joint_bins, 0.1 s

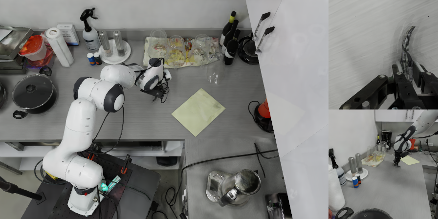R joints 1 47 -12 -98 14 145 -15, 659 -109 24, 2 0 -100, 6 100 0, 19. Camera -122 -452 1474, 42 16 -89, 35 -94 0

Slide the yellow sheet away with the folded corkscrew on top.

125 129 127 131 128 126 128 0
